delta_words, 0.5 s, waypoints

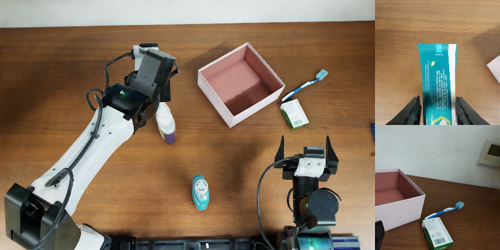R 280 727 249, 13 5 99, 96 -24 -11, 98. L -101 691 403, -7 73 68, 100 1 9, 30. Camera 920, -1 93 37, 100 1 0

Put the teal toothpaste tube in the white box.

R right 0 L right 163 down 37 away 38 tipnear 1 cw 37 tipleft 1 close 20
